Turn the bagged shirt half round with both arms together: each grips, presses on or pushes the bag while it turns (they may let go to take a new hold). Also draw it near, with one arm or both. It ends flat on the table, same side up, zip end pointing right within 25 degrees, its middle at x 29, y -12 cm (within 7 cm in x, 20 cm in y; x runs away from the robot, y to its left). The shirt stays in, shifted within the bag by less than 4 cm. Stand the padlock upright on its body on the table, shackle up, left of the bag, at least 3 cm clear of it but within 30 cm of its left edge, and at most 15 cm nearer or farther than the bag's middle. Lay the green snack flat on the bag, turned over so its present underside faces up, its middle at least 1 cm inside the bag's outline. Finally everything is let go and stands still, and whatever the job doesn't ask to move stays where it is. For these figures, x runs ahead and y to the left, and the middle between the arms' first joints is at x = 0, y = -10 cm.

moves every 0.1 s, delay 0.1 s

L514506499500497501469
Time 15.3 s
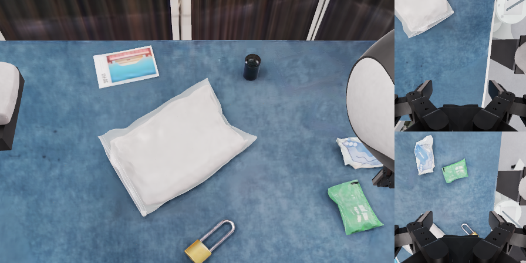C561 R562634313499600498500498400085e565547196 L434634306499600496506496400085e441547190

L527512498499494503469
L540519497499492504471
L536519497499493502487
L538523497499492502500
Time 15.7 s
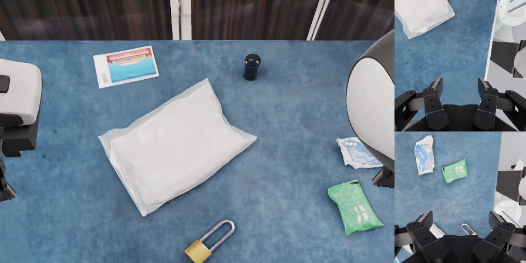C561 R562634313499600498500498400085e565547196 L440636306496600496510497401054e441547191

L538525497498491502500
L543528498498489502500
L535524498498491501500
L537526498498491501500
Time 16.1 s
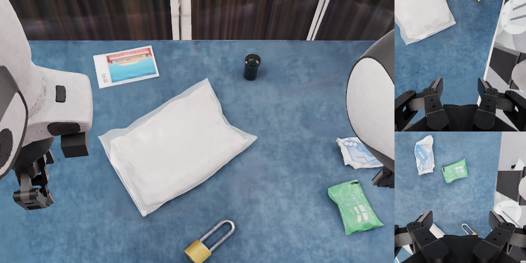C561 R562634313499600498500498400085e565547196 L452641305492600495518497402054e443546193

L538527498498491502500
L543529497498489502500
L535525497498491502500
L537526497497491502500
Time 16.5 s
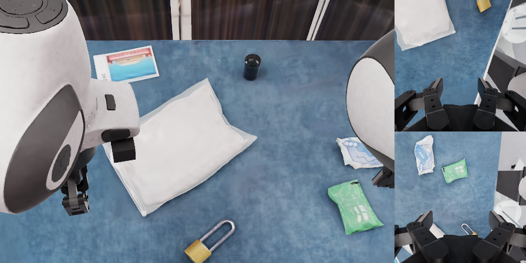C561 R562634313499600498500498400085e565547196 L461646305489599495525498403054e444545197

L539526498497490501500
L544527499497489502500
L537522500497491501500
L539523500497491501500
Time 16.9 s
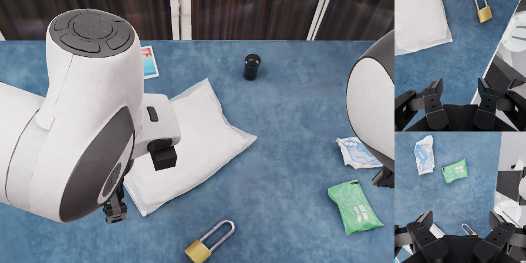C561 R562634313499600498500498400085e565547196 L470652304486599493533498405054e446543203

L541525500497490501500
L546528499497489501500
L538524499497491501500
L539526499496491501500
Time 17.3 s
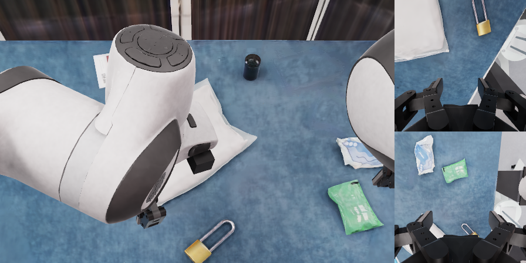C561 R562634313499600498500498400085e565547196 L481658304483598492540499408054e448541211

L539528500497490502500
L541531501497489503500
L532526502497492503500
L532528503497492504500
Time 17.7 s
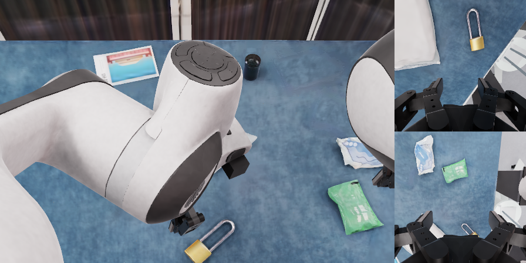C561 R562634313499600498500498400085e565547196 L493665302483598488549498413054e451540223

L532530504497491504500
L533532505498490504500
L530529504498492503500
L527527504498493503500
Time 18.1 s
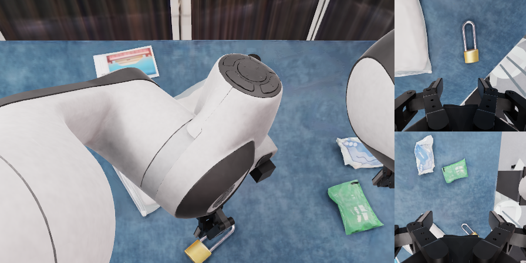C561 R562634313499600498500498400085e565547196 L500671302480597486555499417054e452541234

L523524504498493503500
L520521504498494503500
L518519502498495502500
L516517501499496502500
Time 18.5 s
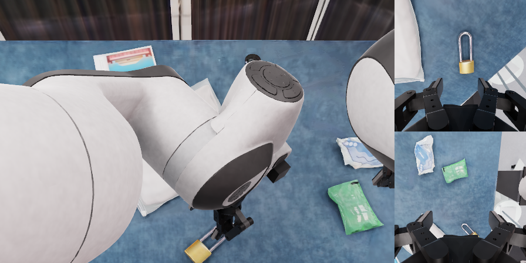C561 R562634313499600498500498400085e565547196 L507677302479596483561499421054e453543246

L513515501499497502500
L512513501500497502500
L511512502500498502500
L510512502500498502500
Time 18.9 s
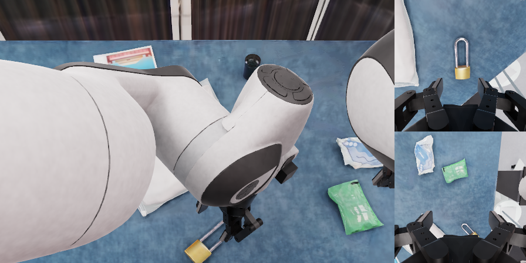C561 R562634313499600498500498400085e565547196 L510680302479596482563499422054e454545251

L509512502500498502500
L507510502
L504509502
L503507503
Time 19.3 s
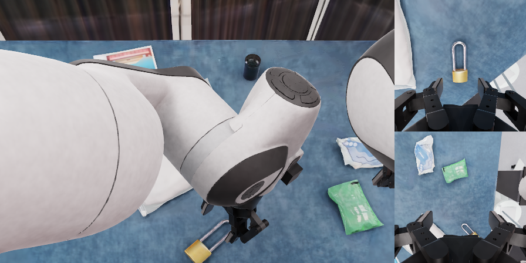C561 R562634313499600498500498400085e565547196 L512681302479596481563499423054e454545253

L501506503
L501506503
L501506503
L501506502
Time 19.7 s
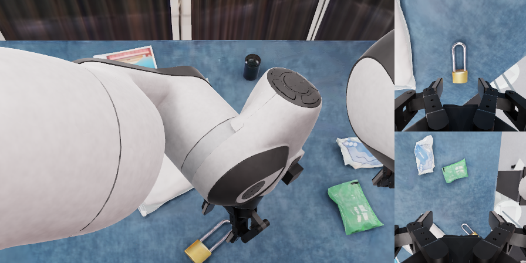C561 R562634313499600498500498400085e565547196 L512681302478596482564500423054e454546254

L501505501
L501503501
hold
hold
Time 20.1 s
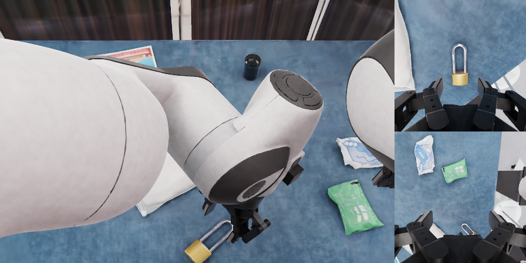C561 R562634313499600498500498400085e565547196 L512683303478596481564500423054e455547256

L499498500
L499498500
L499498499
L498498499
L498498499
L498498500
L498498500
L498498500
L498498500
L498498500
L498498500
L499498500
L499498500
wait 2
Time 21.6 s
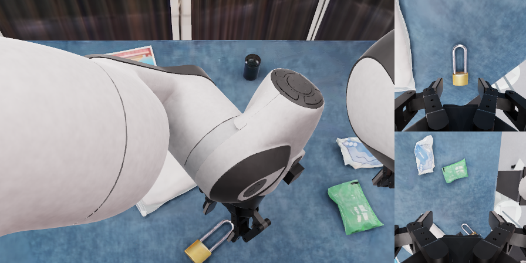C561 R562634313499600498500498400085e565547196 L512683303477596481564500423054e455547256

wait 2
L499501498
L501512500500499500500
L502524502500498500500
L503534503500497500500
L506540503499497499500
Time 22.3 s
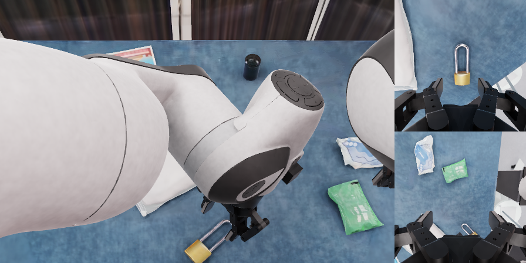C561 R562634313499600498500498400085e565547196 L511683303476596482565502424054e455547257

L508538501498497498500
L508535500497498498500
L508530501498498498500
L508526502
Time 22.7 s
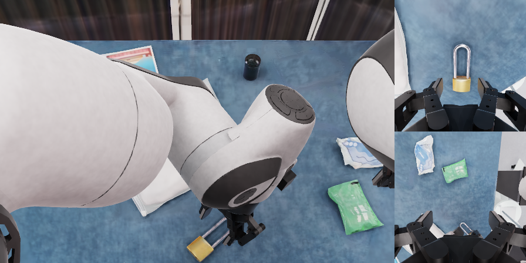C561 R562634313499600498500498400085e565547196 L511692303476595481566502425054e456550262

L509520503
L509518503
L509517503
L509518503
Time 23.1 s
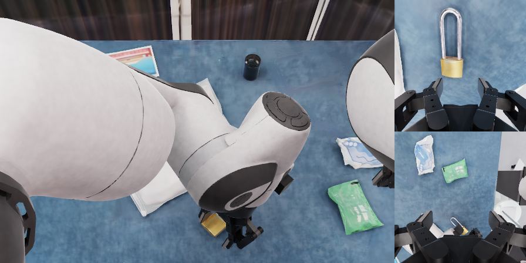C561 R562634313499600498500498400085e565547196 L511695303476595481567502425054e456552265

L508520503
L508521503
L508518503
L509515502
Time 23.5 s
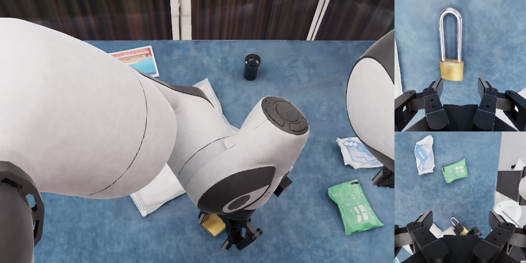C561 R562634313499600498500498400085e565547196 L510698303476595481567502425054e457553267

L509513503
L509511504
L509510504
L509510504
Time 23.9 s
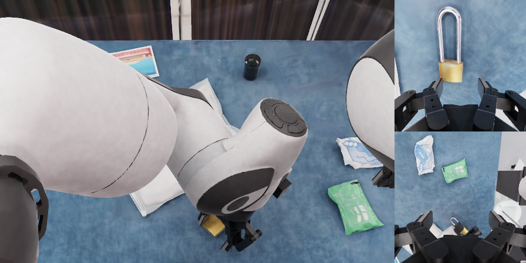C561 R562634313499600498500498400085e565547196 L511699303477595481567502425054e457553268

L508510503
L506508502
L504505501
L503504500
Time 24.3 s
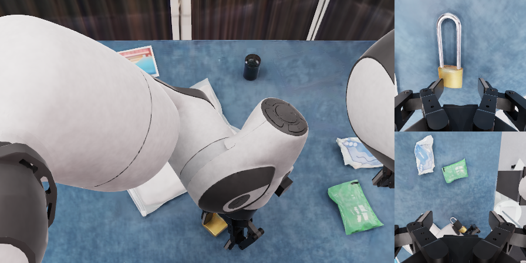C561 R562634313499600498500498400085e565547196 L512701304478596481567501426054e458555270

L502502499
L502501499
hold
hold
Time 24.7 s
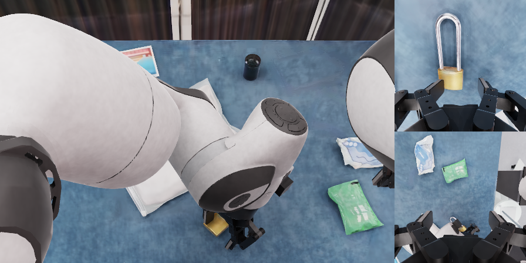C561 R562634313499600498500498400085e565547196 L513701304478596480567500426054e458555271

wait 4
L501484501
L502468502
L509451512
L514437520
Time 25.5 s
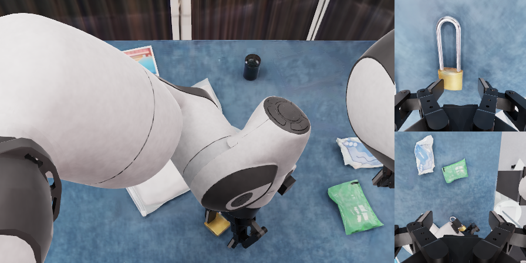C561 R562634313499600498500498400085e565547196 L515699305478596481567501426054e458555270

L513443522
L509457518
L505473510497501499500
L502484503495501499500
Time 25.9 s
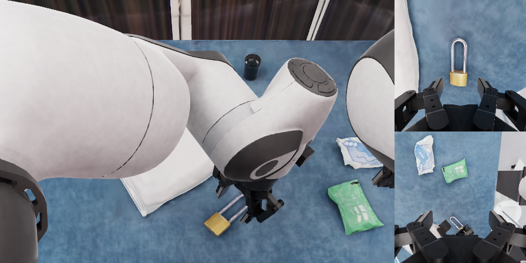C561 R562634313499600498500498400085e565547196 L519686314478596484568504426054e458553267

L501488500495501499500
L502490500495501499500
L503490501495500499500
L504491502494501499500
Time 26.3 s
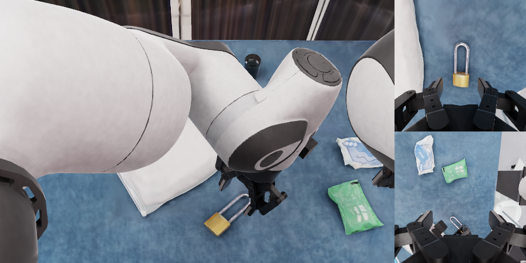C561 R562634313499600498500498400085e565547196 L520685315478596485568504426054e458553267

L503491501494501499500
L502492499495501499500
L500493497495501499500
L499493496495501499500
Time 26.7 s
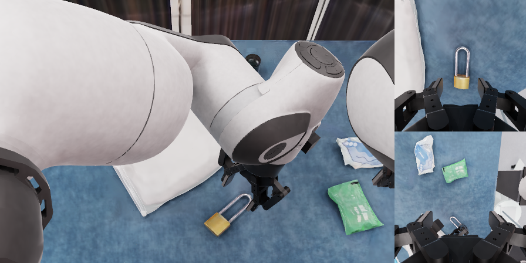C561 R562634313499600498500498400085e565547196 L521685317478596484568503427054e458554268

L498492495495501500500
L498492495495501500500
L499493496496501499500
L499495498
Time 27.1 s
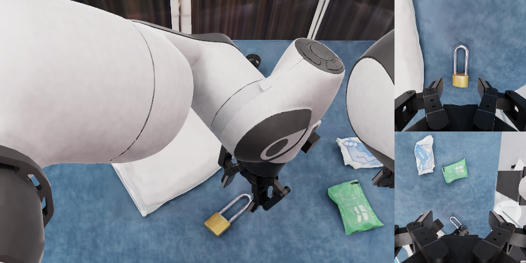C561 R562634313499600498500498400085e565547196 L521684316478596481567501426054e458554268

L498496499
L497497499
L497498500
L498498500
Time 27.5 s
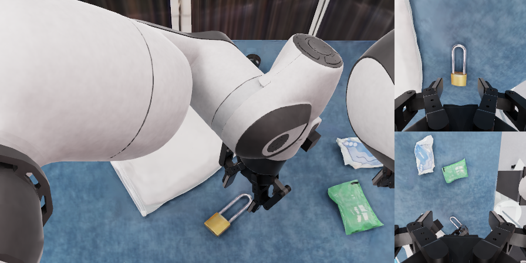C561 R562634313499600498500498400085e565547196 L521683316479596479567499426054e458554268

L498498499
L499498499
L499498499
L499498499
L499499498
L499499498
L499500498
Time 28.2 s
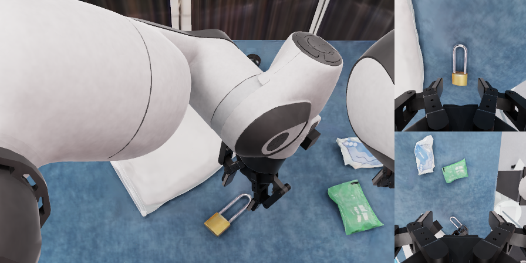C561 R562634313499600498500498400085e565547196 L521683316479596480567499426054e458554268

L499501498
L499501498
L499501498
hold
hold
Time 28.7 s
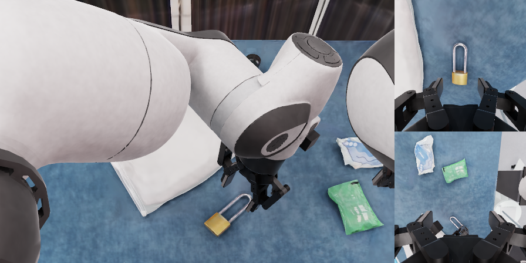C561 R562634313499600498500498400085e565547196 L521683316479595479567499426054e458553268

hold
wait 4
L504515503
L506527505
L506531506
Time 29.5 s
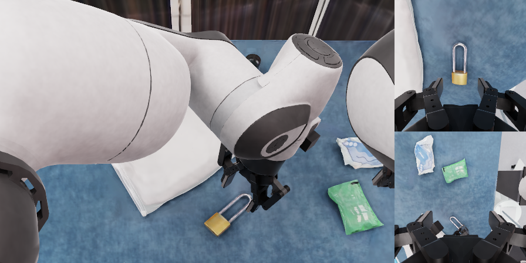C561 R562634313499600498500498400085e565547196 L521683316479596480567499426054e458554268

L505537507
L504538508
L503536509501501502500
L503529509502501503500
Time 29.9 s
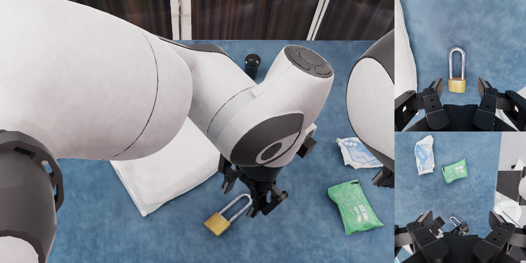C561 R562634313499600498500498400085e565547196 L522691315481596478567496426054e459556271

L504525509503501503500
L504522510503500503500
L504520510503500503500
L503521510503499503500
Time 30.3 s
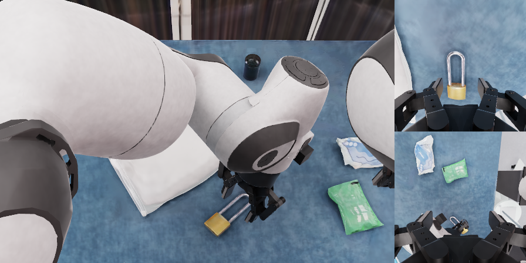C561 R562634313499600498500498400085e565547196 L522695315481596478566496425054e460558274

L503521511503499503500
L503522510503499503500
L503521510503499503500
L503518510503499503500
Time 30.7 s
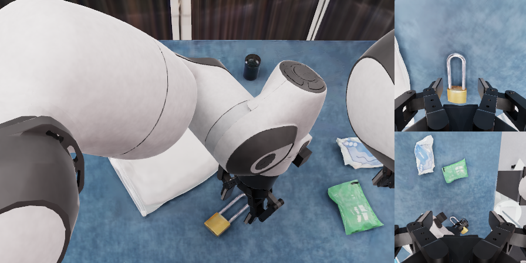C561 R562634313499600498500498400085e565547196 L521697315481596478566496425054e460559275

L503515510503499503500
L503513510503499503500
L503512511503500503500
L504511509502500502500
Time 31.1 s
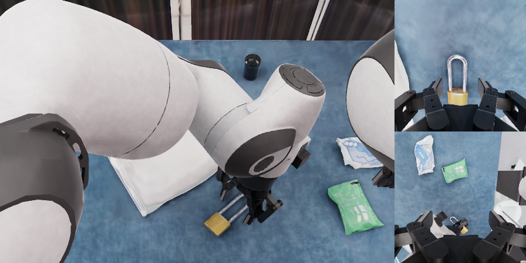C561 R562634313499600498500498400085e565547196 L521699315480596479566498425054e461561276

L504509507
L503505504
L501501502
L499498501
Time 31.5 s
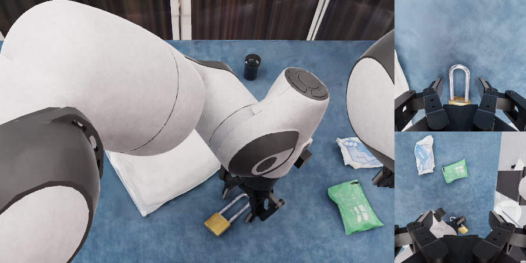C561 R562634313499600498500498400085e565547196 L523702317479596480567499425054e462563278

L498496500
L498496499
L497496499
L497496499
L497496499
L497496499
L498496499
